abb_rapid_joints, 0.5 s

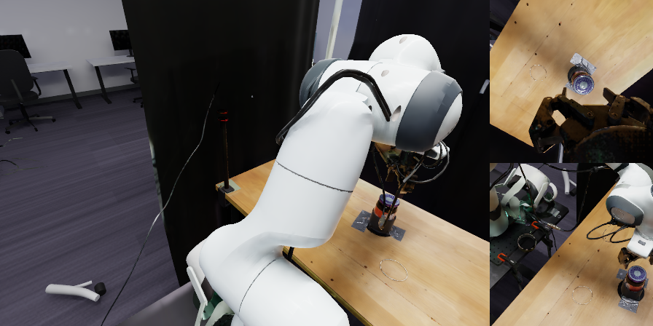R joints 11 26 -1 -97 2 123 49, 659 118 186, -1 2 -100, 66 75 1, 88. Camera -148 -168 722, 47 71 -53, 83 -55 0
MoveAbsJ [11.0,26.4,-1.5,-96.7,2.1,123.3,49.4], vmax, fine, tool0;
g_MoveTo 88.0;

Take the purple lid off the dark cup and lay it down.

MoveAbsJ [11.8,28.9,-2.0,-95.0,0.9,124.8,51.2], vmax, fine, tool0;
